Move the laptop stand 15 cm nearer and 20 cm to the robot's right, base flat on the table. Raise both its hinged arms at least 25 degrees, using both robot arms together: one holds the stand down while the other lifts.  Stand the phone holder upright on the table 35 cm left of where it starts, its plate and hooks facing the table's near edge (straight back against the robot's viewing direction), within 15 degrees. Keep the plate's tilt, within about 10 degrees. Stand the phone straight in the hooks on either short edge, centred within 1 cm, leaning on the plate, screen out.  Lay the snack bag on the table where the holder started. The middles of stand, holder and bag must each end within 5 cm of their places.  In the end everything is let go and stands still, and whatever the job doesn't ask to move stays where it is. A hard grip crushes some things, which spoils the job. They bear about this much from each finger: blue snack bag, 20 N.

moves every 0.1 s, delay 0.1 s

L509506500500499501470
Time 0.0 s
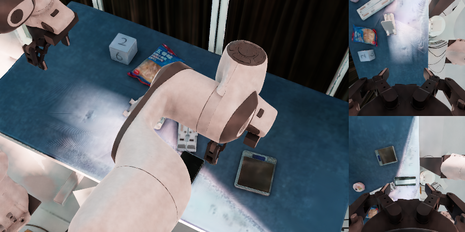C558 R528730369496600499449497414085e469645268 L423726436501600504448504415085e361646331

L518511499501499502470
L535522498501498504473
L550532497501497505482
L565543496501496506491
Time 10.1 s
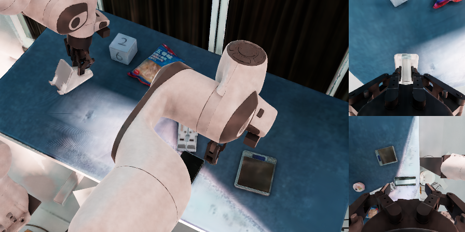C558 R528730369496600499449497414085e469645268 L423781470482597484568501427022e393645397

L473504524497479501490
L479504520497482501490
L475506523497480500490
L473507524497479500490
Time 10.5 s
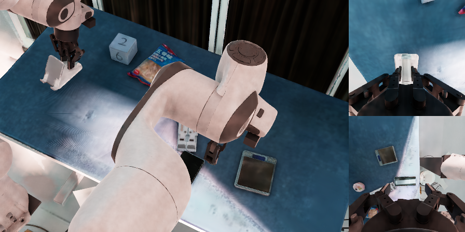C558 R528730369496600499449497414085e469645268 L414781476485597482580501441022e391646399

L478506521497482500490
L483515518497486501490
L490522513497490501490
L496526511497492501490
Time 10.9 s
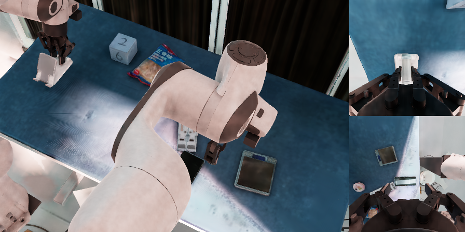C558 R528730369496600499449497414085e469645268 L405782480489597479589501454022e389648402

L500527509497494500490
L502525510498496500490
L503522511
L503519511
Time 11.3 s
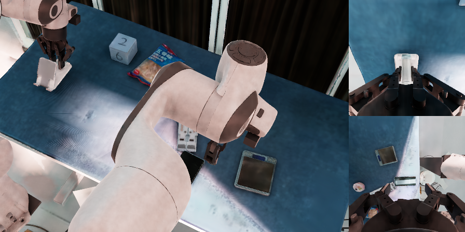C558 R528730369496600499449497414085e469645268 L404788480489596476591500458022e390650406

L503515511
L503514510
L502514510
L502515509
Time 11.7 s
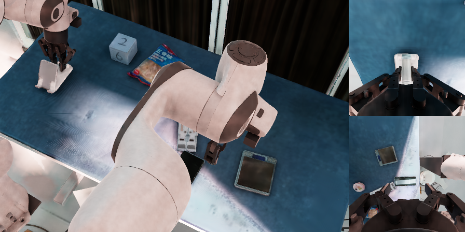C558 R528730369496600499449497414085e469645268 L404791480489596476591500458022e390652409

L502514509
L502512509
L502509509
L502507509
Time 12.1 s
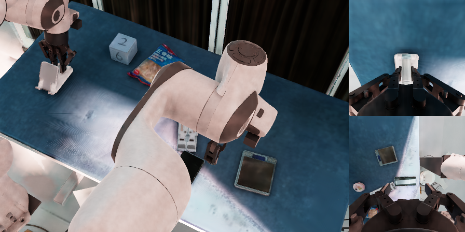C558 R528730369496600499449497414085e469645268 L404793480489596476591500458022e391653410

L502506509
L502506508501498500540
L502505505500499500540
L502503502500500500540
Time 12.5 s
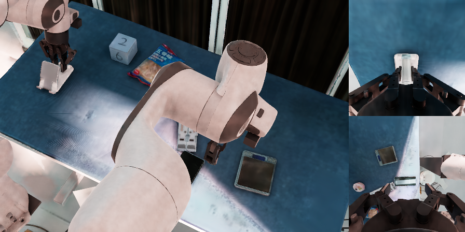C558 R528730369496600499449497414085e469645268 L404794482489597476591500459026e391654411

L502502500500500500534
L501501499500500500526
L500500498500500500518
L500500499500500500510
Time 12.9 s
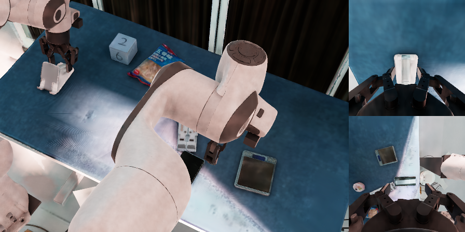C558 R528730369496600499449497414085e469645268 L405795483490597476591500460060e392654412

hold
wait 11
L501490501
L502479504
L504459509
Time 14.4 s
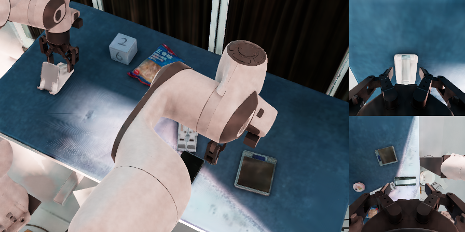C558 R528730369496600499449497414085e469645268 L405795483490597476591500460065e392654411

L505440513
L512428508498505499520
L518424502497511498520
L529444482494523495517
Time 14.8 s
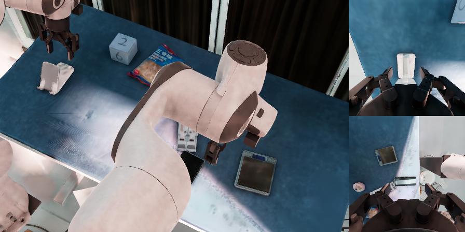C558 R528730369496600499449497414085e469645268 L408781487490597478591500459072e391651407

L539464465492534492509
L545483452490541490500
L545493445490544489500
L543496443490545489500
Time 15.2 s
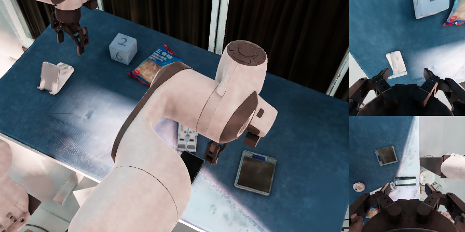C558 R528730369496600499449497414085e469645268 L420771480490597476574491433085e392647400

L541494443490546489500
L540492444491546489500
L540491445491547489500
L540490445491547489500
